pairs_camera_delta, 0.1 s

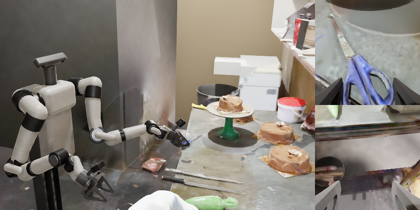R -194 352 1332, 83 55 -7, -29 32 -90, 59. L 160 209 1934, 81 38 45, 34 33 -88, 58. Base. Camera 871, 0 -94 -34

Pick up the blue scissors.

R: position x=+0 y=+0 z=+0 grip=+1 | L: position x=-7 y=-4 z=+4 rotation rx=-0.1 ry=-1.2 rz=+1.5 grip=-15 | base forward=+0 left=+0 turn_left=+0.0
